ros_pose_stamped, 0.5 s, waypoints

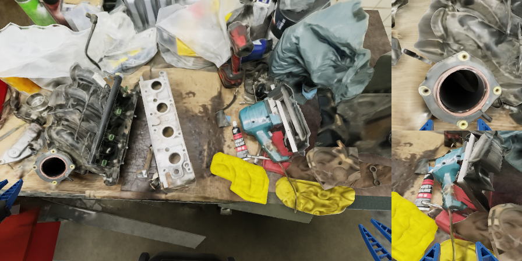R 274 -396 271, 81 36 -46, 40 -92 -1, 26. L 326 391 264, 71 5 -70, 7 -100 0, 30. Camera 291 -34 756, 35 2 -94, 5 -100 0
right_pose: {position: {x: 0.2742, y: -0.3961, z: 0.2707}, orientation: {x: -0.838, y: -0.175, z: -0.506, w: 0.109}}
right_gripper: {position: 0.0259}
left_pose: {position: {x: 0.3257, y: 0.3911, z: 0.2638}, orientation: {x: -0.923, y: -0.031, z: -0.384, w: 0.011}}
left_gripper: {position: 0.0302}

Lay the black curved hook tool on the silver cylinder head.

right_pose: {position: {x: 0.3736, y: -0.3723, z: 0.3021}, orientation: {x: -0.653, y: -0.136, z: -0.715, w: 0.209}}
right_gripper: {position: 0.0251}
left_pose: {position: {x: 0.3258, y: 0.3911, z: 0.2638}, orientation: {x: -0.923, y: -0.031, z: -0.384, w: 0.011}}
